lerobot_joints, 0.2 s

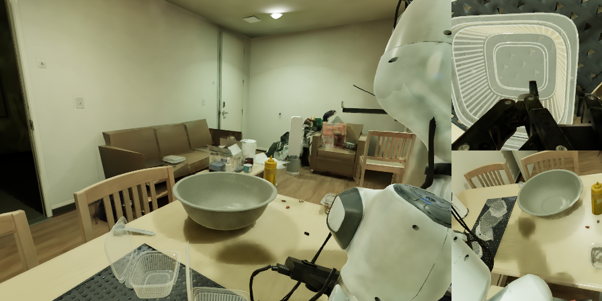R joints 45 24 14 -134 -56 165 -10, 246 484 27, 22 14 -97, -82 -51 -26, 37. Camera 229 747 463, 54 -81 -23, -83 -56 2
{"j1.pos": 45.2, "j2.pos": 24.0, "j3.pos": 14.2, "j4.pos": -133.8, "j5.pos": -55.6, "j6.pos": 165.1, "j7.pos": -10.4, "grip.pos": 42}

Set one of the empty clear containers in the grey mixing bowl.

{"j1.pos": 44.9, "j2.pos": 23.5, "j3.pos": 14.4, "j4.pos": -134.5, "j5.pos": -55.4, "j6.pos": 165.4, "j7.pos": -10.9, "grip.pos": 42}
